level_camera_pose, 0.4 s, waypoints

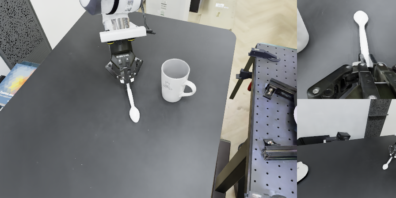R -69 601 489, 17 68 -71, -97 0 -24, 11. Camera 620, 0 81 59, 100 0 0
R483650372517568429403500476011

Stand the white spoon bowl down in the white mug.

R483650373517568429403500476000
